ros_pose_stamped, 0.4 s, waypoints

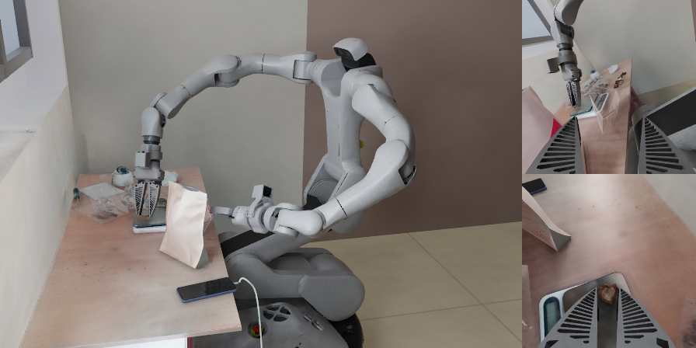R 416 -145 57, 22 42 -88, 87 -50 -1, 32. L 196 106 119, 22 -92 -32, -89 -5 -46, 103. Base. Camera 664 1619 834, -34 -88 -34, -93 36 0
right_pose: {position: {x: 0.4164, y: -0.1453, z: 0.0571}, orientation: {x: -0.840, y: -0.485, z: -0.208, w: 0.129}}
right_gripper: {position: 0.0322}
left_pose: {position: {x: 0.1961, y: 0.1063, z: 0.1185}, orientation: {x: 0.490, y: -0.647, z: 0.535, w: 0.234}}
left_gripper: {position: 0.1025}
base: {forward: 0.0000, left: 0.0000, turn_left: 0.000}

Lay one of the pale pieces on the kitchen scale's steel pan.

right_pose: {position: {x: 0.4166, y: -0.1444, z: 0.0553}, orientation: {x: -0.840, y: -0.485, z: -0.208, w: 0.129}}
right_gripper: {position: 0.0281}
left_pose: {position: {x: 0.1961, y: 0.1063, z: 0.1185}, orientation: {x: 0.490, y: -0.647, z: 0.535, w: 0.235}}
left_gripper: {position: 0.1041}
